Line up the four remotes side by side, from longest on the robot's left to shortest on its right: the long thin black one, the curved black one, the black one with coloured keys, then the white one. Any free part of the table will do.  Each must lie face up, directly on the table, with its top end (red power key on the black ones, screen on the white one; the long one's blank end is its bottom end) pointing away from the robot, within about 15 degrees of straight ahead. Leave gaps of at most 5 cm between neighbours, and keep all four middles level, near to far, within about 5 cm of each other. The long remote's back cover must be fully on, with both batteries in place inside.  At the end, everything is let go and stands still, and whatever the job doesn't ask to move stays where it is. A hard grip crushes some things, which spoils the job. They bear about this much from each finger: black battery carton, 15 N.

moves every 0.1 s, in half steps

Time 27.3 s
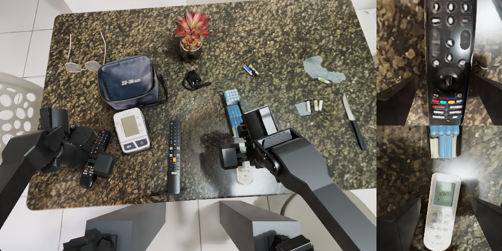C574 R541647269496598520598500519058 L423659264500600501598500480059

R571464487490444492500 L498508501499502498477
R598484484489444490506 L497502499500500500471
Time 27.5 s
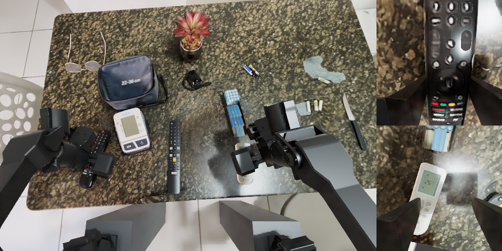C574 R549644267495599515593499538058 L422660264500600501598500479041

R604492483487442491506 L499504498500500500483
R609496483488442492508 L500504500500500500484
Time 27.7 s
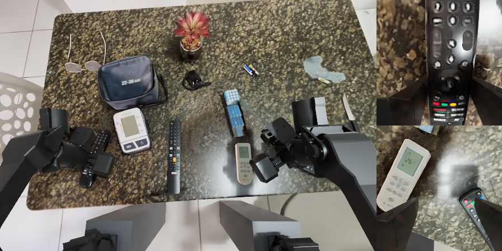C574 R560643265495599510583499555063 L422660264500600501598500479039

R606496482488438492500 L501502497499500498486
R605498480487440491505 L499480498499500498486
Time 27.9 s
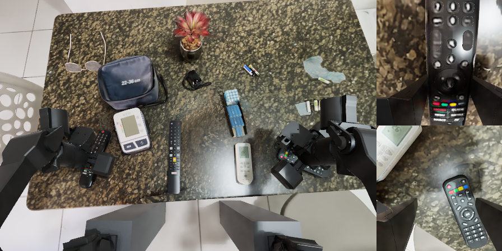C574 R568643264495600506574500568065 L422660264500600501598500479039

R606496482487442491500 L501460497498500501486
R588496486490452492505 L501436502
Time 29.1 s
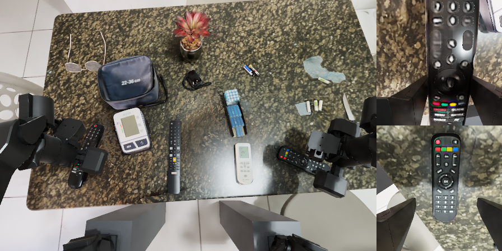C574 R587643261498600497543504590069 L424643264500600500598500479039

L601494500502492499490
L619494500502490499490
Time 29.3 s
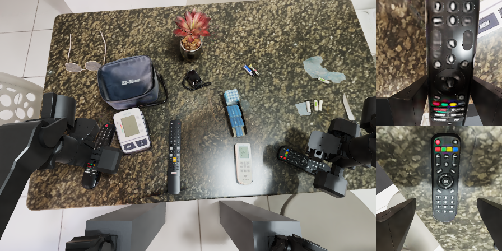C574 R587642261498600497543504590069 L437642264500600501598500483039

L630494500499490498490
L630494500499490498490
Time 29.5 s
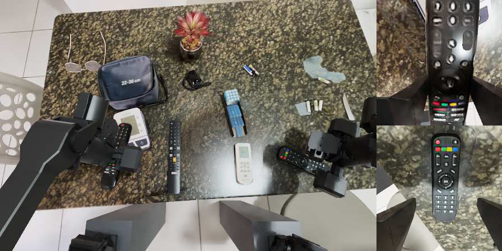C574 R587642261498600497543504590069 L449641264500600500599500486039

L632496501500490500490
L632500501500488500490
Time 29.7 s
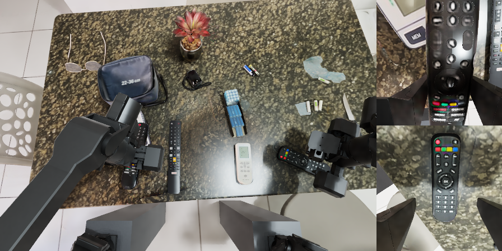C574 R587642261498600497543504590069 L463641264499600500599501489039

L630500500499490498490
L630500500501490497490
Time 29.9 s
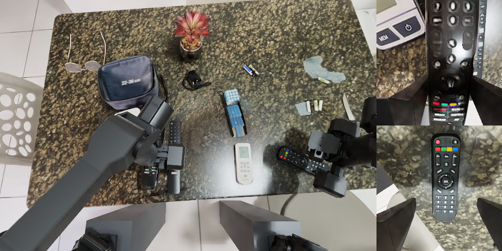C574 R587642261498600497543504590069 L476642264499600500600501493039

L632500501501490497490
L632500501500490500490
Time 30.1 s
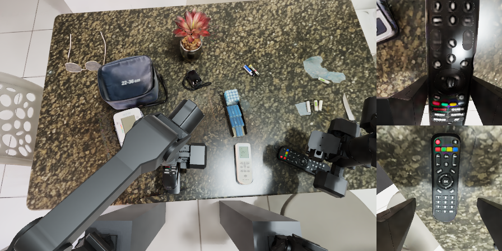C574 R587642261498600497543504590069 L489642264499600501600501497039

L608518501500490500490
L586534500500492500490
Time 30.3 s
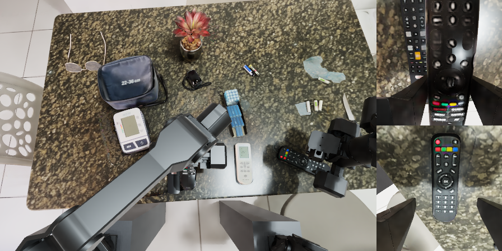C574 R587642261498600497543504590069 L497643263499600500600501499039

L545556502
L521568502
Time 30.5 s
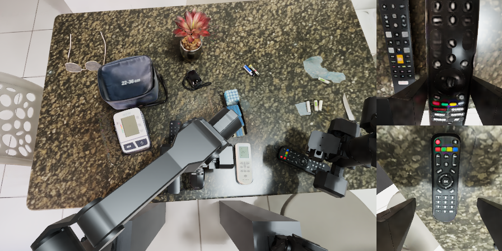C574 R587642261498600497543504590069 L503648263499600500600501501039

L501558502
L501542502
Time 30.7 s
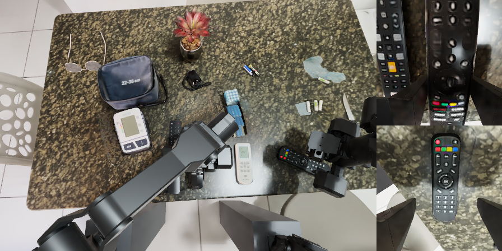C574 R587642261498600497543504590069 L503655264499600500600501501039

L503528501
L502526499
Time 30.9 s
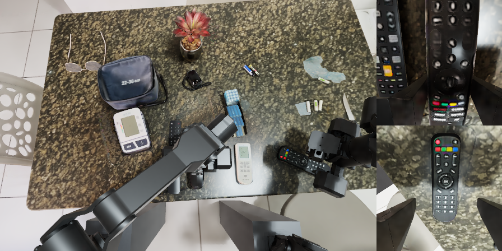C574 R587642261498600497543504590069 L503659264499600500600501501039

L501514502
hold
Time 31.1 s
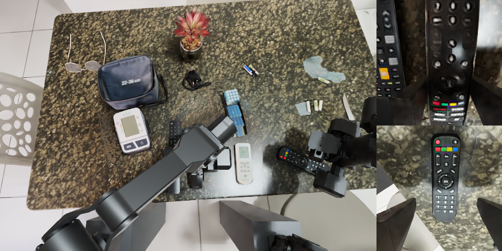C574 R587642261498600497543504590069 L503660264499600500600501501039

hold
hold
hold
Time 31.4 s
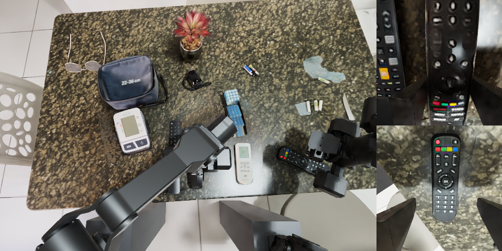C574 R587642261498600497543504590069 L503660264499600500600501501039

R502526499 L500500500500500500514
R505554496 L500500500500500500506
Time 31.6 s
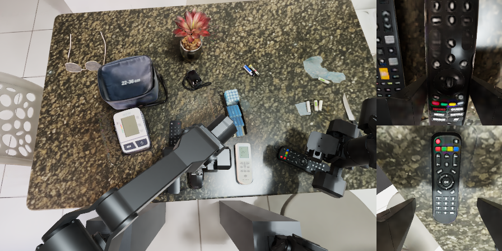C574 R587646261498600497543504590069 L503660264499600500600501501046

R505566496 L500500500500500500515
R504562498 L500500500500500500505
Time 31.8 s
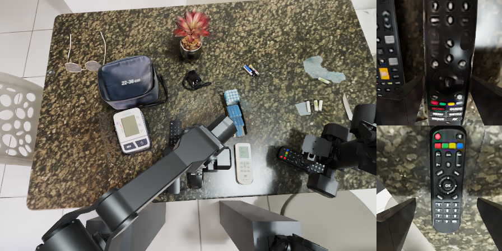C574 R588652260498600497543504590069 L503660264499600500600501501053

R503552501501500502500 L500474500500500500506
R500542500 L499448498
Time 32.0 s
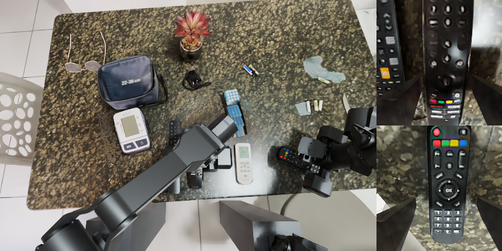C574 R588657260498600497543503590069 L503657264499600501600501501054

R500532500 L499422498
R498526501 L498412501
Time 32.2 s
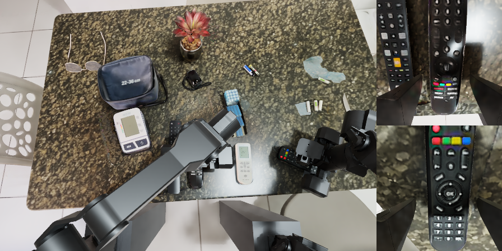C574 R588660260498600497543503590069 L503649264499600500600501501054

R498516501500500500477 L465414501
R499506498500500500477 L432422500
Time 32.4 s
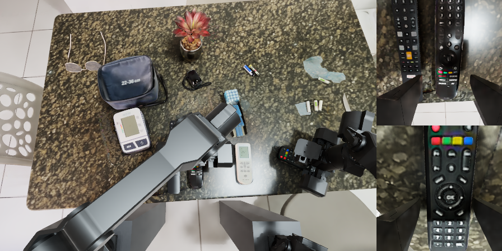C574 R588661260498600497543503590052 L499640264499600500600501501054

R499502498500500500470 L402448501500500500505
R498504496500500500482 L390470500500500500505
